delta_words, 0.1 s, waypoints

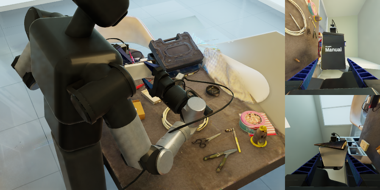R 9 720 1037, -56 -16 81, -11 99 11, 83. L -52 715 1030, 81 15 -57, 10 -99 -11, 102. Camera 1019, 0 63 77, 100 0 0

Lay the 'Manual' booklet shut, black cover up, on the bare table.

R left 1 down 1 tipaway 0 close 41 L right 5 near 3 tipaway 0 close 39
